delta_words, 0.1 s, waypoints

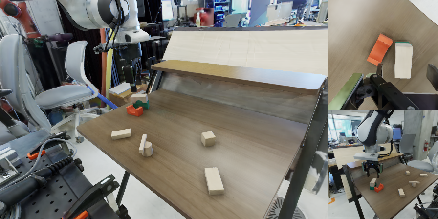R -134 237 690, -2 100 1, 12 0 99, 70. Camera 334, -5 45 89, 99 10 0

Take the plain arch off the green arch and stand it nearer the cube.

R right 3 away 4 tipnear 1 tipright 1 close 1
